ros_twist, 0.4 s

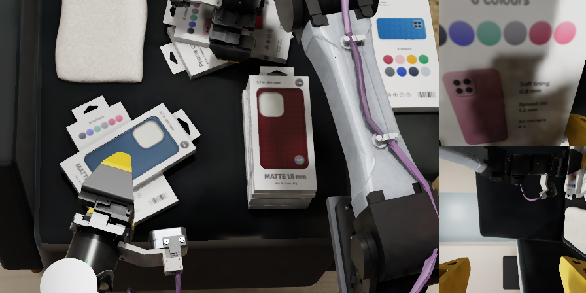R -255 388 220, 37 93 -1, 1 -2 -100, 68. L -71 692 33, 2 7 -100, 27 96 7, 87. Camera -276 10 1229, 13 37 -92, 99 -9 10

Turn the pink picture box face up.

right_twist: {linear: {x: 0.000, y: 0.000, z: 0.000}, angular: {x: 0.00, y: 0.00, z: 0.00}}
right_gripper: {position: 0.067}
left_twist: {linear: {x: -0.005, y: -0.011, z: 0.130}, angular: {x: -0.01, y: -0.01, z: 0.00}}
left_gripper: {position: 0.077}
